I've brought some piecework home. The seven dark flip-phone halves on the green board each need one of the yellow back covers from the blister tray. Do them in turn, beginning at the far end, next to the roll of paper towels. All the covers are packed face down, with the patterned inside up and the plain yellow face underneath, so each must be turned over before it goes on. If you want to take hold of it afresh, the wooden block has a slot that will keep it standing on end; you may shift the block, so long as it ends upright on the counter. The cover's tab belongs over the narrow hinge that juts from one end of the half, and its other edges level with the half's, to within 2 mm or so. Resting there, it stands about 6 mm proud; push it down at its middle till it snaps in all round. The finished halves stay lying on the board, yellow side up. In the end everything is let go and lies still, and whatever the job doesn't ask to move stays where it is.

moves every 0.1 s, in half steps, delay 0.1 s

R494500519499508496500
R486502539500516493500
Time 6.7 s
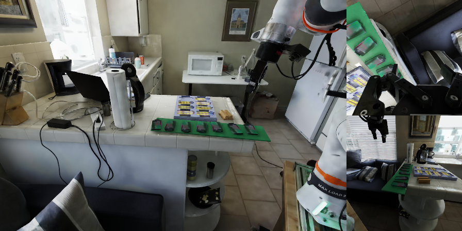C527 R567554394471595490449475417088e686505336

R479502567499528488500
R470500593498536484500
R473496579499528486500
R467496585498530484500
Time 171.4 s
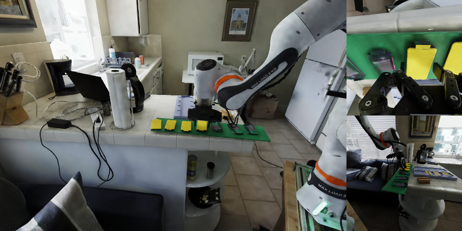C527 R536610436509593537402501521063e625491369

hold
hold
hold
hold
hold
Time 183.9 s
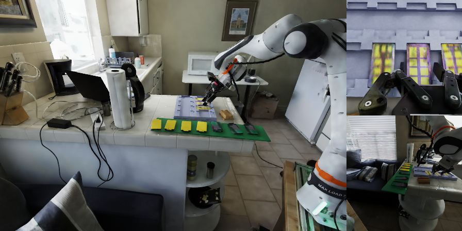C527 R549611509443582504509501600062e616507403

R500498500500500500460
R500500500500500500460
R502500499500500500460
R502500499500500500460
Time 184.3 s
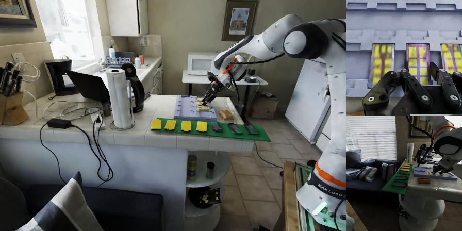C527 R549611509443582505509501600048e616507403

R502500499500500500460
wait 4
R500482497
R500464497
R504436495499498498490
R509414491498496497490
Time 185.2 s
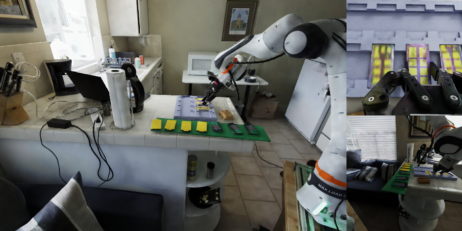C527 R549609510443582505509500600048e616506403

R531414471495494494490
R554422451495492489490
R561442444493492487490
R572460429492492481490
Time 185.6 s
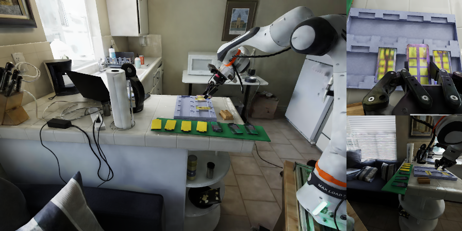C527 R551598509444582504504498600048e620503399

R578474417491492477490
R584478408490492473490
R563484423492496479490
R563482420492494471490
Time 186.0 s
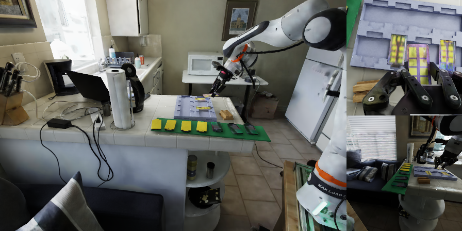C527 R561594502452588500498499600048e625498393

R568480417492492461490
R556484430493496466490
R549480435495496462490
R552482438493496456490
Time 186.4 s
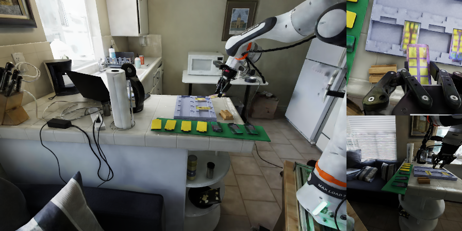C527 R568591494466594497493500600048e628495387

R551482441494496447490
R546478445496498446490
R537476456499498444490
R533474464500498441490
